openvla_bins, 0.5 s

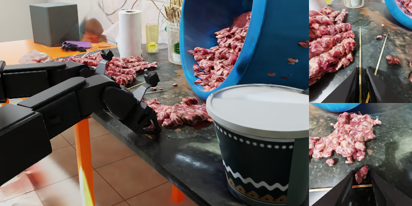R -7 60 841, 61 51 61, 52 32 -79, 41. L -127 -34 1072, 52 28 81, 78 24 -58, 23. Camera 389, 0 -92 -38

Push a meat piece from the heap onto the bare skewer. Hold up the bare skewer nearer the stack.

128 129 128 128 128 128 107 130 126 128 128 128 123 58
